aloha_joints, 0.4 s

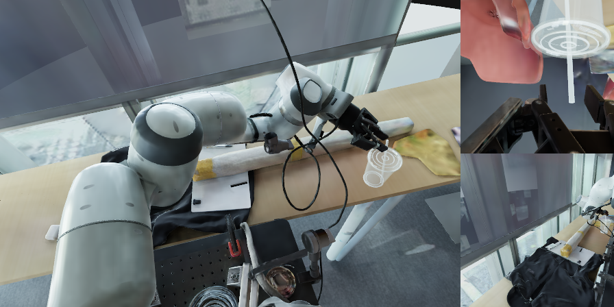R joints 5 87 -65 -77 12 129 90, 466 -586 190, -49 -71 -51, 85 -52 -10, 45. Camera 44 -160 829, 61 0 -79, -16 -98 -12
[0.090, 1.513, -1.134, -1.336, 0.205, 2.259, 1.567, 0.51]

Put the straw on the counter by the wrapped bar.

[0.047, 1.516, -1.099, -1.309, 0.154, 2.294, 1.618, 0.51]
